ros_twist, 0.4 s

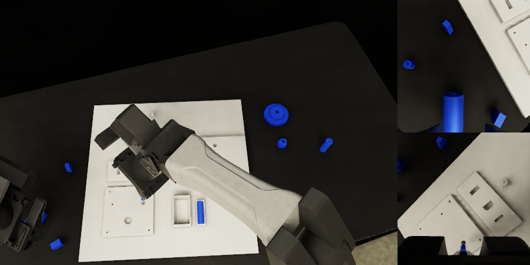R 375 48 62, 16 43 -89, 54 -79 -28, 9. L 375 305 46, 20 -32 -93, -69 -72 9, 64. Camera 146 -5 777, 42 -12 -90, -29 -96 0

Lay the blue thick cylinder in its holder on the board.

right_twist: {linear: {x: 0.001, y: 0.000, z: 0.001}, angular: {x: 0.00, y: -0.01, z: 0.00}}
right_gripper: {position: 0.000}
left_twist: {linear: {x: 0.000, y: 0.000, z: -0.003}, angular: {x: 0.00, y: 0.01, z: 0.00}}
left_gripper: {position: 0.063}
